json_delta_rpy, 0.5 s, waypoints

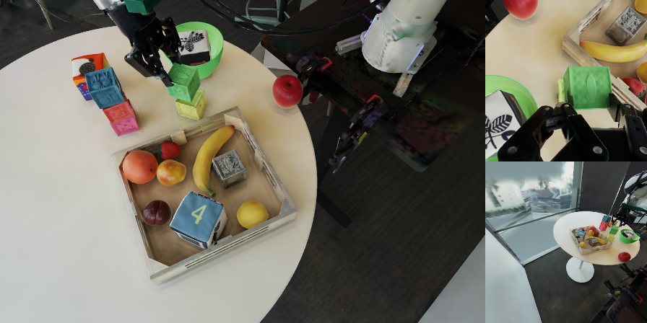R 545 -217 132, -14 48 -86, 90 43 10, 47. Camera 747 234 648, -30 -34 -89, -75 66 0

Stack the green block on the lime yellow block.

{"arm": {"position": {"x": -10.7, "y": -0.9, "z": -32.3}, "rotation": {"roll": -0.1, "pitch": -1.2, "yaw": 0.7}, "grip": 0.08}}
